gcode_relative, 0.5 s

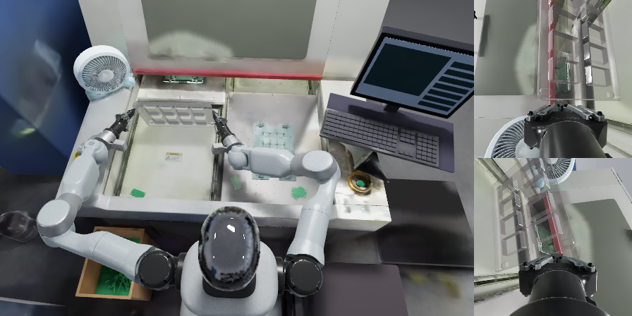R 721 117 214, 89 44 -12, 24 -24 94, 0. L 715 484 217, 93 -28 -22, -23 0 -97, 0. Camera -104 -18 1301, 47 1 -88, 4 -100 1

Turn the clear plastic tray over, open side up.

T1 G91 G1 X-63.6 Y0.4 Z-24.6 A0.1 B10.0 C-0.2 S0.0
T2 G91 G1 X-61.7 Y1.6 Z-23.6 A-1.5 B16.9 C-2.8 S0.0
